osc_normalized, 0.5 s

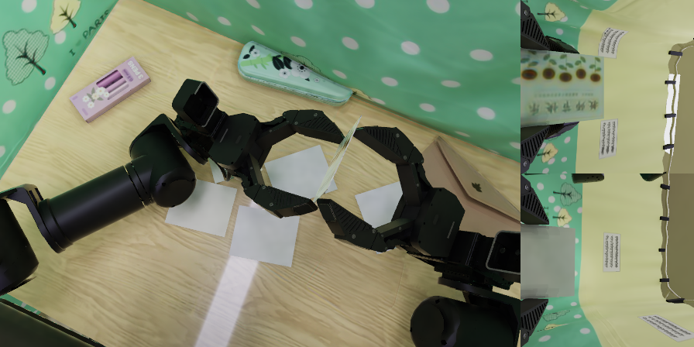R 342 -102 292, 6 89 45, 100 -7 0, 88. L 342 -102 251, -6 -86 51, -100 7 0, 88. Camera 184 -72 765, 23 9 -97, 38 -93 0

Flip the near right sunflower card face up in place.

[-0.004, -0.073, -0.008, -0.070, 0.016, -0.037, -1.00, -0.024, -0.017, -0.073, 0.095, -0.012, -0.006, -0.43]
